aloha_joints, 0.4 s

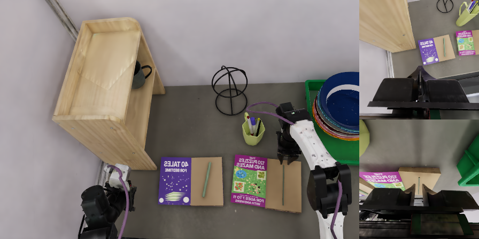R joints 13 133 116 -76 0 18, 390 -203 62, -8 0 -100, -9 -100 1, 19. L joints 13 42 63 -58 19 14, 207 310 278, 80 -13 -58, -16 -99 0, 0. Camera 2 -14 1154, 45 19 -87, 9 -98 -17
[0.233, 0.727, 1.093, -1.015, 0.333, 0.249, 0.00, 0.223, 2.316, 2.016, -1.333, -0.004, 0.313, 0.23]

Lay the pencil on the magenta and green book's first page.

[0.233, 0.727, 1.093, -1.015, 0.333, 0.249, 0.00, 0.157, 1.720, 1.516, -1.056, -0.017, 0.182, 0.23]
